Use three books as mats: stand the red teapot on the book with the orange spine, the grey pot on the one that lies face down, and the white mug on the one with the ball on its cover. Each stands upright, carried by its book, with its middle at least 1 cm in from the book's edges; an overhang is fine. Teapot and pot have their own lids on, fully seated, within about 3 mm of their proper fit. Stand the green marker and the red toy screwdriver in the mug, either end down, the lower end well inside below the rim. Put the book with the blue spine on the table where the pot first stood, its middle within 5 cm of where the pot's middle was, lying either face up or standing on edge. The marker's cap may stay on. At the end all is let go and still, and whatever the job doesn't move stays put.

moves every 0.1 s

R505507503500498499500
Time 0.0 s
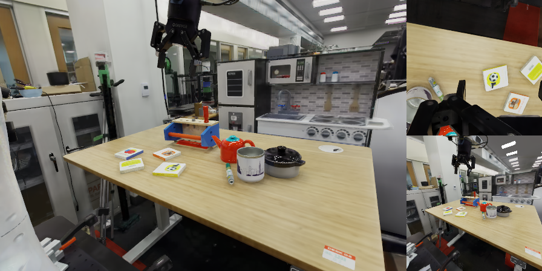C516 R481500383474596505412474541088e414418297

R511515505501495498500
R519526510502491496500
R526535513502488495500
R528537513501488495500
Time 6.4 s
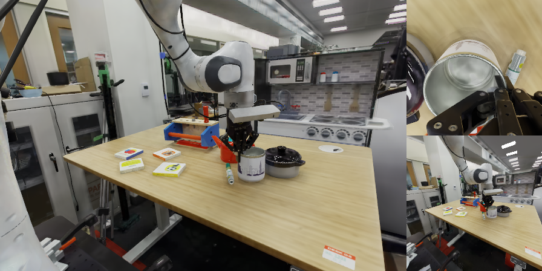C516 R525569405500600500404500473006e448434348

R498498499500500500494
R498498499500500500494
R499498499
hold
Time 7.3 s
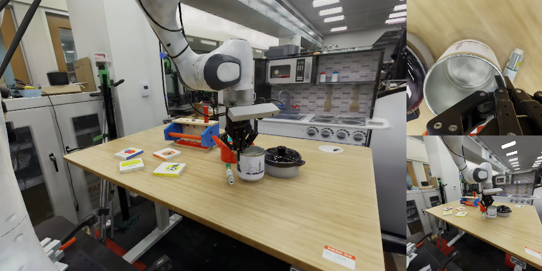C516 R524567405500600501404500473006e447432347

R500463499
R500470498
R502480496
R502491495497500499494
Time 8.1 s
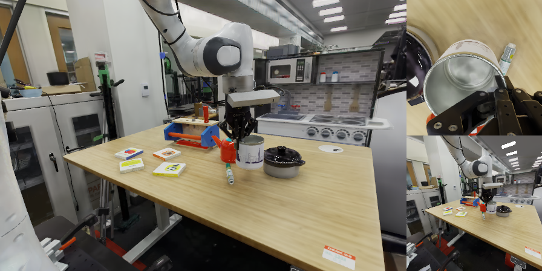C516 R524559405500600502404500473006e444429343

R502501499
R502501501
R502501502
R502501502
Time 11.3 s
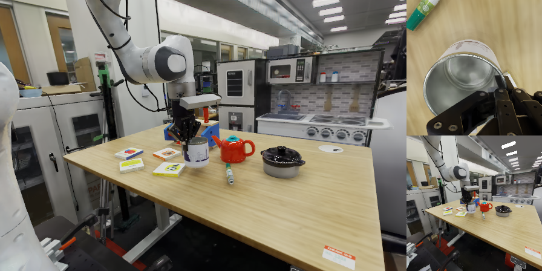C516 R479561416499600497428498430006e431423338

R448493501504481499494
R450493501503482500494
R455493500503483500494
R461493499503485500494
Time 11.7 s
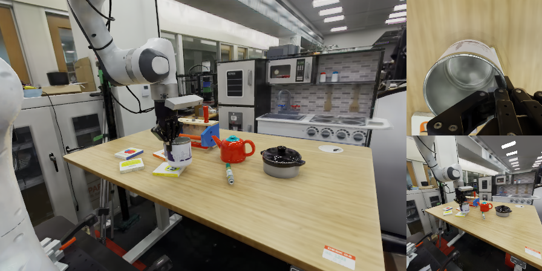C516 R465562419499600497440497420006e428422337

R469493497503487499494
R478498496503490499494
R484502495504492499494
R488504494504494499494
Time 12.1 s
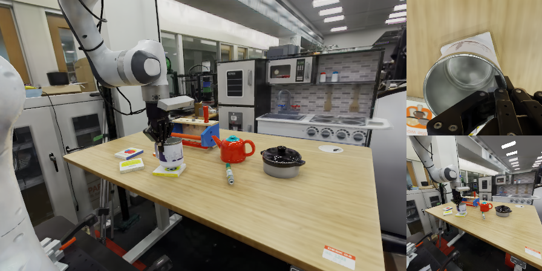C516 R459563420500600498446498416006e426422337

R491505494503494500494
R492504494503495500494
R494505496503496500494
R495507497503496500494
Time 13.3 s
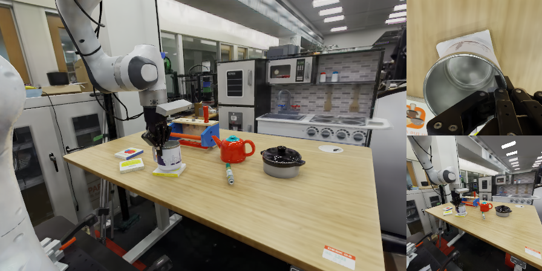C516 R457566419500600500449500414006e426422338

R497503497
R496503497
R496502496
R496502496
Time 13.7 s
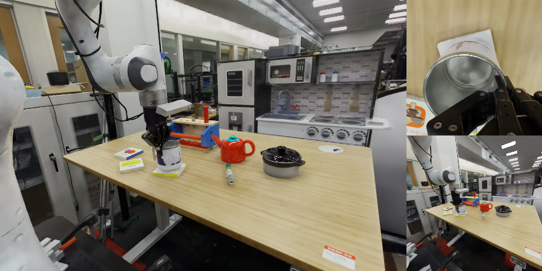C516 R457566420501600500450501414006e426422338

R496502496500500501533
R496502496500500501533
R496502496500500501533
R498501497500500501521
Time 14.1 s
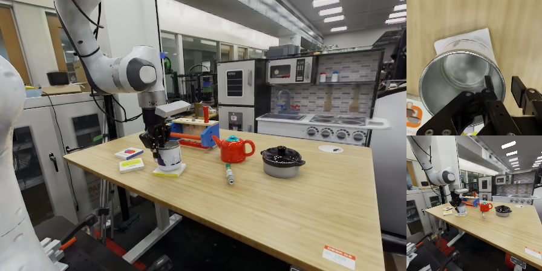C516 R456567419500600500450500413034e426422338

R500499499500500501509
R501498500
R502498500
R502498500
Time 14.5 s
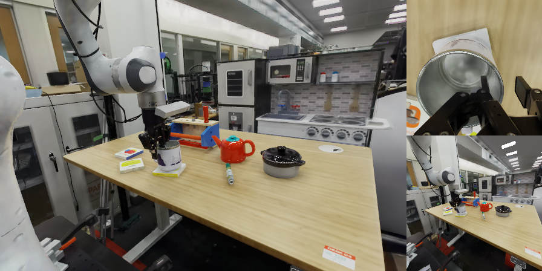C516 R456567419500600500451500413039e426422338

R502498500
R501498501
R500498501
R499498501
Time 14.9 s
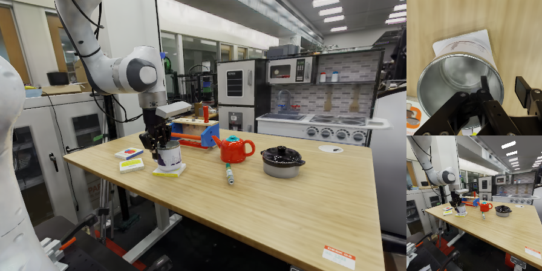C516 R457567418500600500450500413039e426422337

R500488501
R500479501
R505460501500500500540
R510444501500500500540
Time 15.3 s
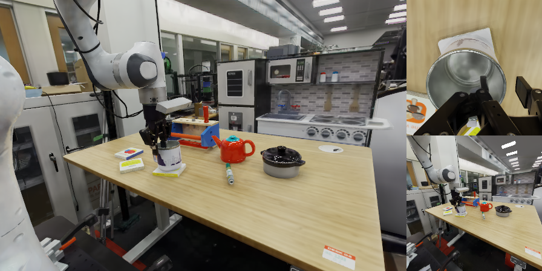C516 R457562420500600501450500413046e426421335

R523448502500500500540
R535460503500500499535
R544475503499500499523
R535491502498500500512
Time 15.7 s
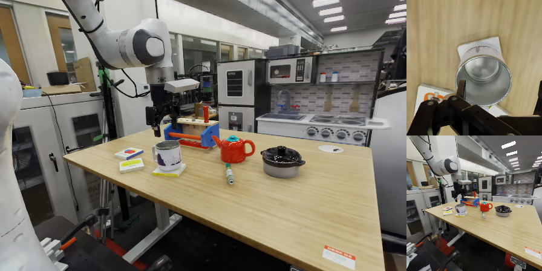C516 R466548421500600503450502413088e425419329

R537501505
R539508509
R545512512497500500500
R539514512497500500500
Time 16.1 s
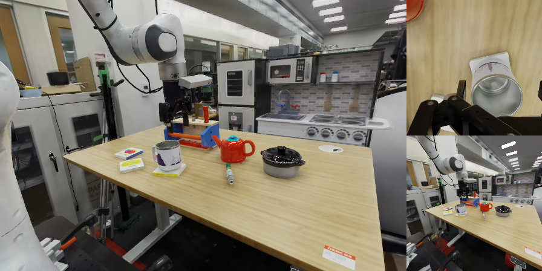C516 R477547422501600503450503413088e427420331

R541516513497500501500
R542516513497500501500
R547515514497500501500
R540514512497500501500
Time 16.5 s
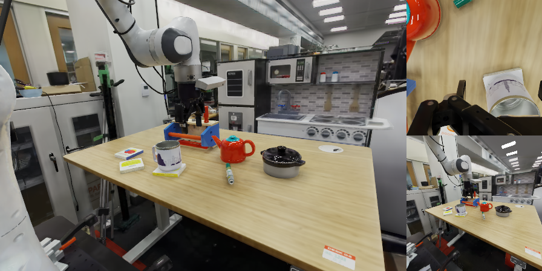C516 R489549425500600503451503413088e432423337

R541514512497500500500
R542515513497500500500
R547515514
R539514512
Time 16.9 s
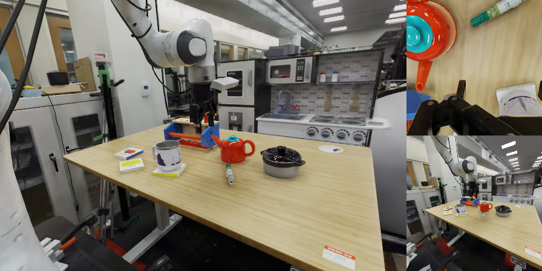C516 R500550428501600503451503413088e437427343

R542515512497500501500
R543515513497500501500
R548516513
R540515512
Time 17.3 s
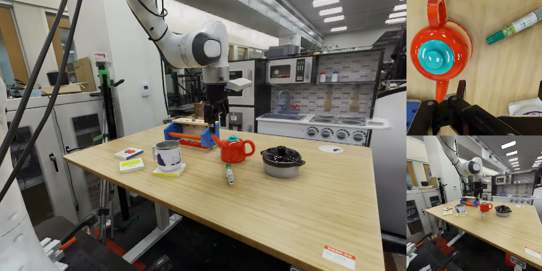C516 R512552431500600502451502413088e442431348

R542516512
R544516513
R547516514
R541515512
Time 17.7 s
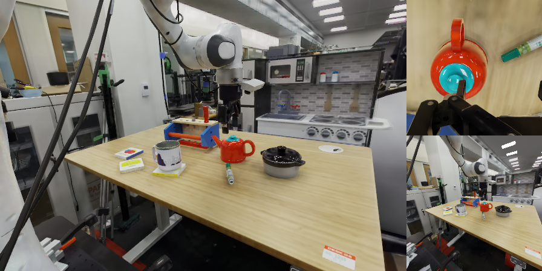C516 R523553433500600502451502413088e448437353

R539516511
R534516510
R531514510
R527513509
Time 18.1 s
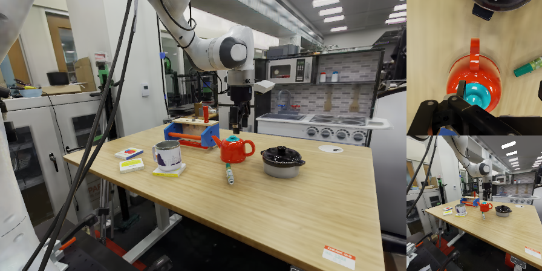C516 R532555435500600502451502413088e453442356

R524512508
R518512506
R515512505
R514512504
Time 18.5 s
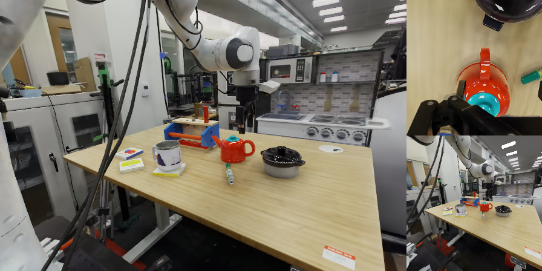C516 R537556437500600502451502413088e456446358

R513511504
R513511504
R514511504
R511511503
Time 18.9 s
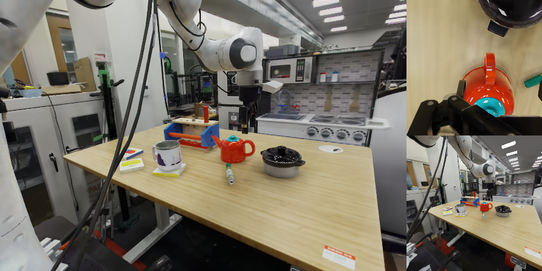C516 R540556437500600502451502413088e458448359

R508511502
R505511502
R504510501
R503510501
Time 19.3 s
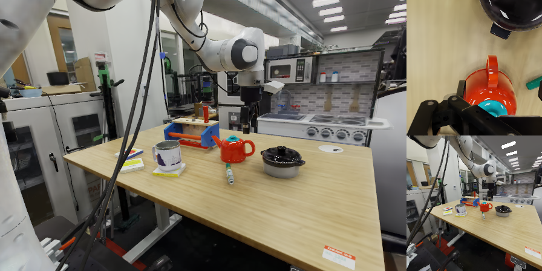C516 R541556438500600502451502413088e458449360

R503510501
R503509501
R503507501
R503504500
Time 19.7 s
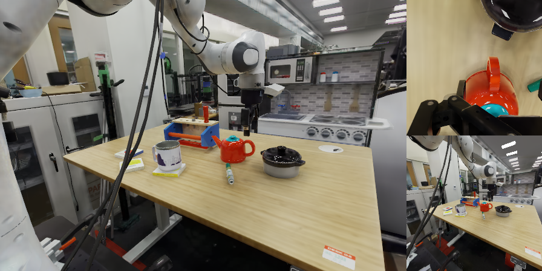C516 R541559438499600500451500413088e459451361

hold
R500498499
R499497499
R498497499
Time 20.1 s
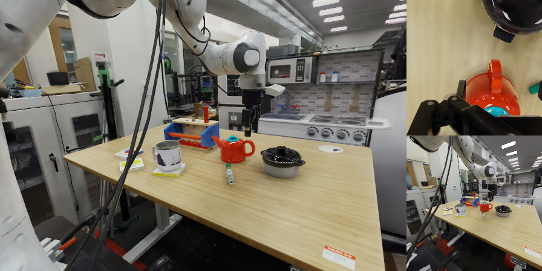C516 R542559438500600500451500413088e460452361

R498498499
R498498498
R498498498
R498498498
R498498498
R498498498
R498499498
R498499498
R498499498
R498499498
R498499498
R498500498
hold
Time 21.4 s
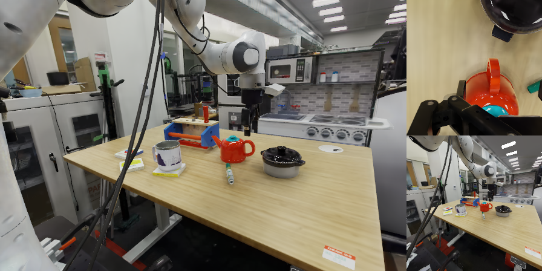C516 R542559438499600500451500413088e459451361

hold
hold
hold
R502500501
R502500501
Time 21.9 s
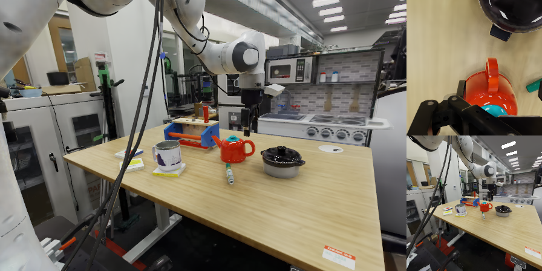C516 R541559438499600500451499413088e459451361

R501508502500500499460
R501515503500501499460
R501527504500501499460
R501536505500502499465
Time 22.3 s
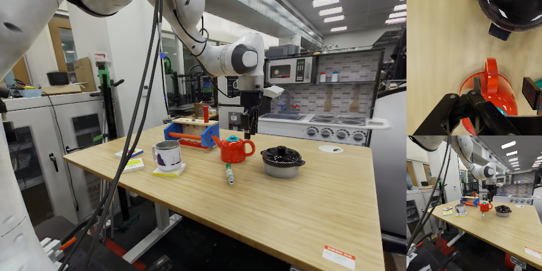C516 R540561437499600500450499413051e459452361

R503540506500501499480
R504540507501501500490
R505535508
R505529508
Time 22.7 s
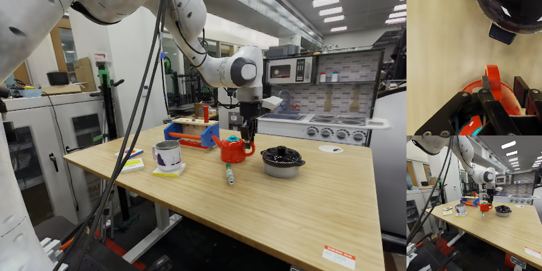C516 R540571437500600499449499414036e460455363

R505520509
R505513509
R506508509
R506507509
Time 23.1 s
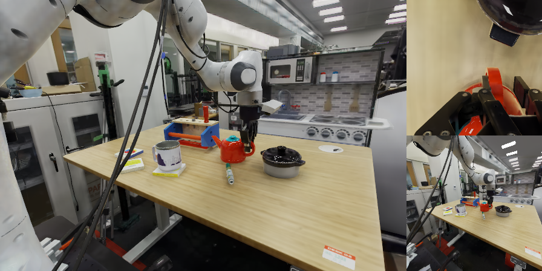C516 R540573437500600498449499414036e461456364

R506507509
R506507509
R505507508
R505506507
R504505504501501500464
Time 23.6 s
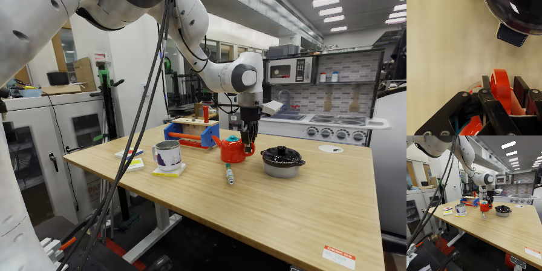C516 R541574439500600500449500414035e462458364

R502502502500500500464
R500500501500500500466
R499498501500500500481
R498497500500500500486
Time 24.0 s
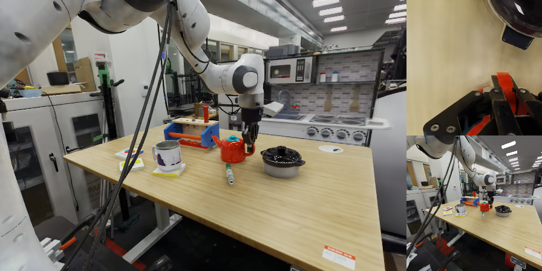C516 R541575439500600500449500414014e462459365

R498497499500500500486
R498497499500500500486
R498497499
R498497499
R498498499
R498498499
R498489499
R498480499
R498469499
R497461497
R496468496
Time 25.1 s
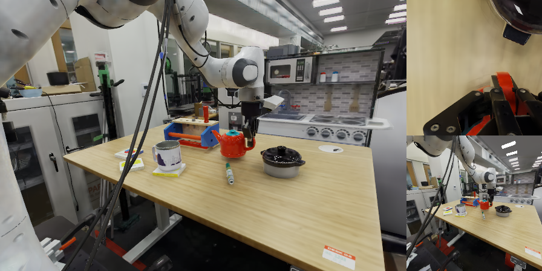C516 R542568441501600502449502414014e461456364

R496479494
R497491493
R497499493
R497501493
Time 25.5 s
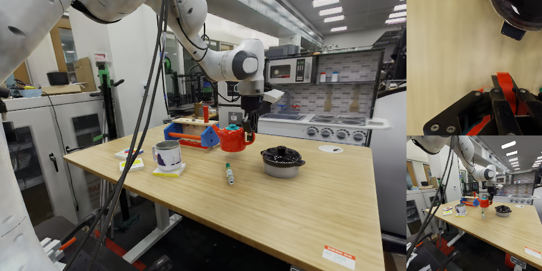C516 R542564441500600502449502414014e460454363

R497501493
R498501494
R499500495
R500499496
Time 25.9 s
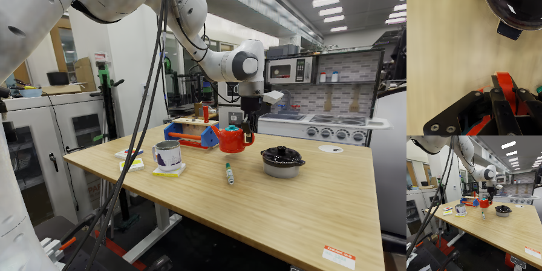C516 R541565440499600501449500414014e460454363

R500498497
R500498498
R500498498
R500498498
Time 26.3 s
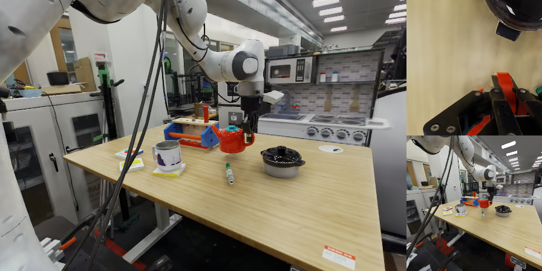C516 R541565439500600501449500414014e460454363

R500498498
hold
hold
hold
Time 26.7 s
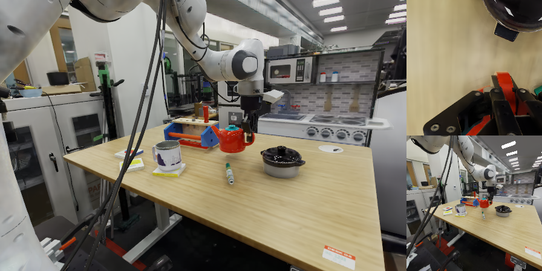C516 R541564439500600500449500414013e460453362

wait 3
R496492502
R492483503
R481467506
R472453508
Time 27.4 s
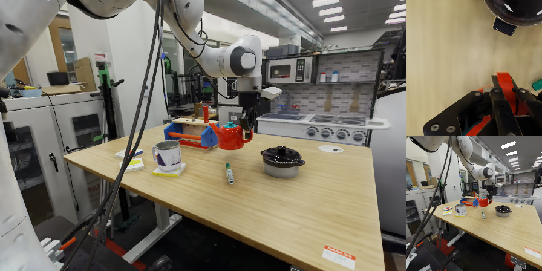C516 R539560440500600500449500414013e458451362

R460443510
R452439510
R444443511
R440448511
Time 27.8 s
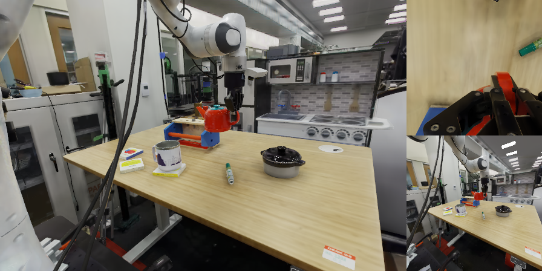C516 R525542445500600500449500414013e450441358

R444460510
R450470509
R455476509
R469485507
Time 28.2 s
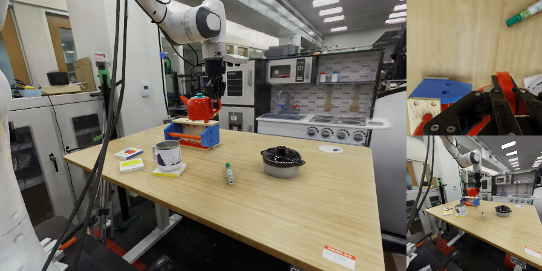C516 R509531448500600499449500414013e442434353

R469488508
R466490510501501500490
R460490512
R467491511
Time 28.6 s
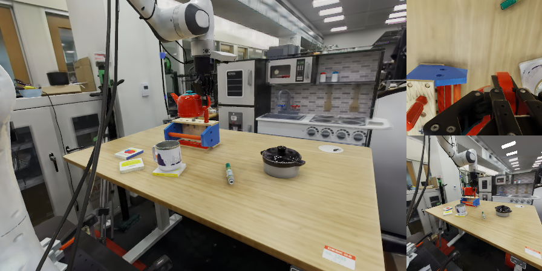C516 R499528450500600499448499415013e438431351

R467500511
R467510510
R464519512
R473517512
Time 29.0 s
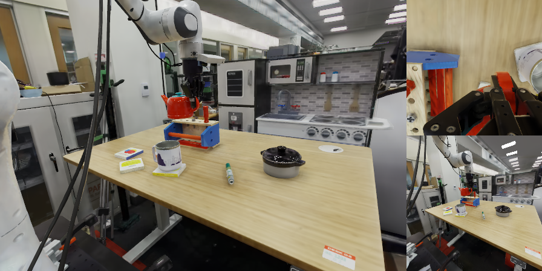C516 R488531452499600498448498415013e435430351

R477524512
R481529511
R482536512
R487531512
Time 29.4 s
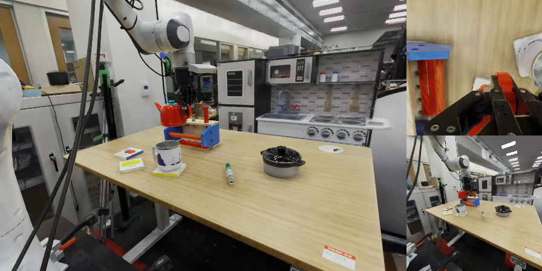C516 R481539452499600498448498415013e433430352

R487535514
R487538516
R486544518
R489538517
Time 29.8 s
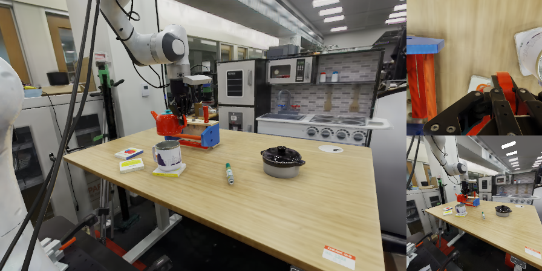C516 R475548453499600498448498415013e433432354

R489540518
R490539518
R490538518
R491535517
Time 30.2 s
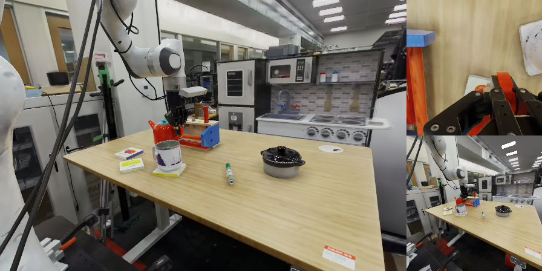C516 R471558454500600498448498415013e433435358

R494531516
R498527515
R500523514
R502520513
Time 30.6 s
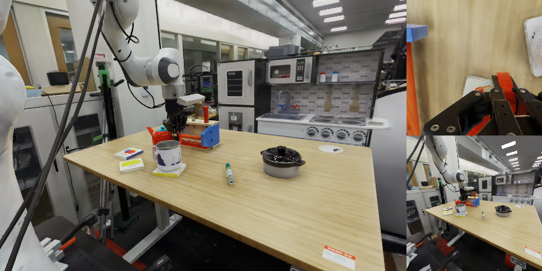C516 R468565455500600498448498415013e433437361

R502518513
R502514513
R502514512
R502514512
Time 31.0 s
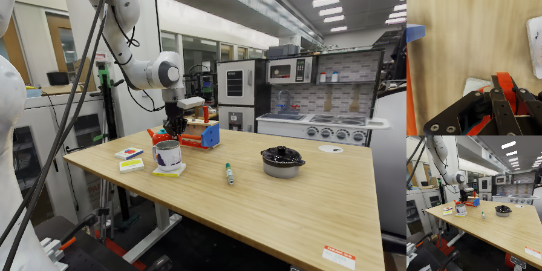C516 R468568455500600498448498415013e434438362

R503516512
R503516512
R503514512
R503511512
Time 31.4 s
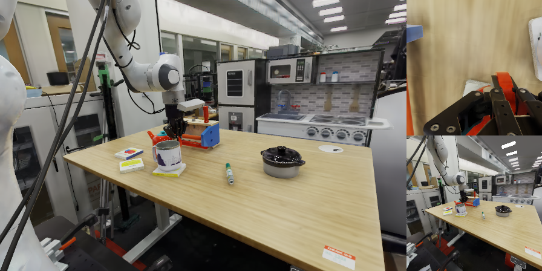C516 R468570455500600498448498415013e434439363

R503508513
R503507513
R503506511
R503505509
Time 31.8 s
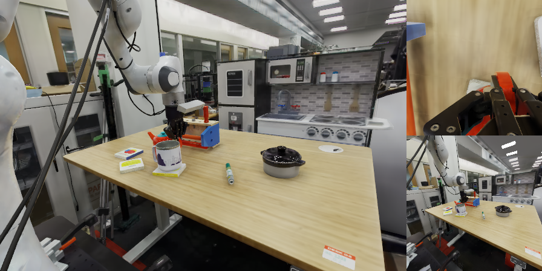C516 R468571457500600500448500415013e434440364

R503503507
R502501504
R501501502
hold
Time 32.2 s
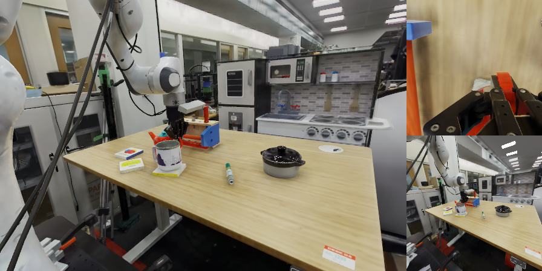C516 R469572459501600501448501415013e434441365

hold
hold
hold
hold
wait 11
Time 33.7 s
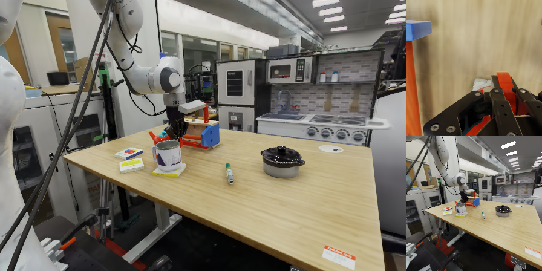C516 R469572459500600501448501415013e435441365

R500501499499501500525
R500501499499501500525
R500501499499500500525
R501499500500500500515
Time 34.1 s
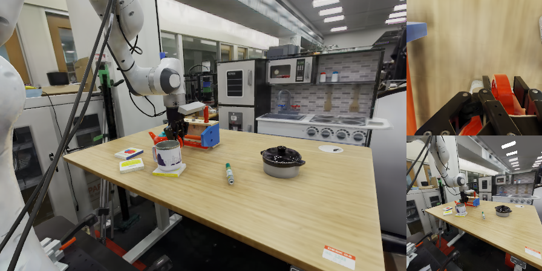C516 R469573458500600499447499415037e435441365

R501496502
R501495502
R501495501
R500496500
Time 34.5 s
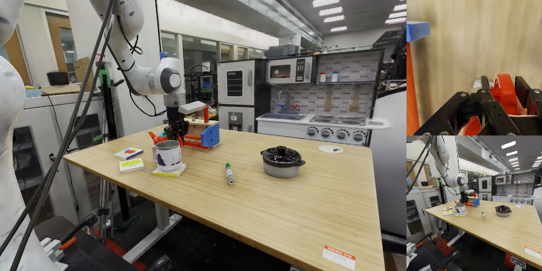C516 R469573459500600500447500415038e435441366

R500497499
R500498498
R500498498
R500498498
R500489498
R500480498
R501464497499502500540
R502450496498503500540
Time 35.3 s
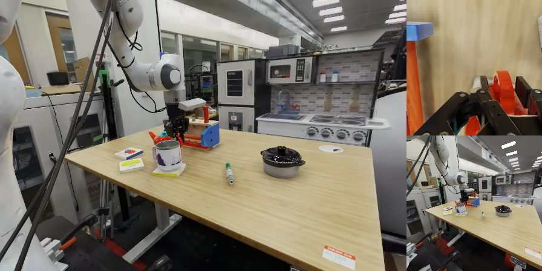C516 R469568459500600499447499415046e435440364

R511455488495510499540
R519465482492515499536
R528483475489520498524
R533497473488521498512
